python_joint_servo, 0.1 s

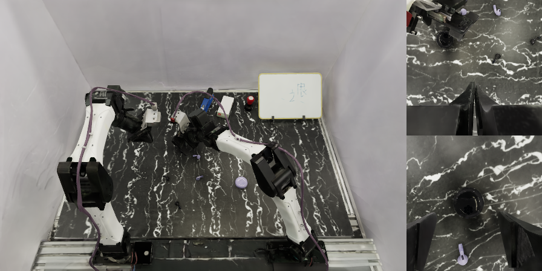R joints 40 132 100 -11 -18 -15, 427 107 59, 35 69 -64, 89 -45 1, 83. L joints 0 108 105 -88 44 89, 349 213 203, 1 -70 -71, -100 -1 0, 0. Camera -123 31 975, 53 -1 -84, -1 -100 0
right.servo_j([0.692, 2.302, 1.753, -0.191, -0.307, -0.266])
right.gripper.move(0.083)
left.servo_j([0.003, 1.884, 1.840, -1.530, 0.764, 1.556])
left.gripper.move(0.000)

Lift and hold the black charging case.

right.servo_j([0.696, 2.316, 1.768, -0.191, -0.308, -0.273])
right.gripper.move(0.084)
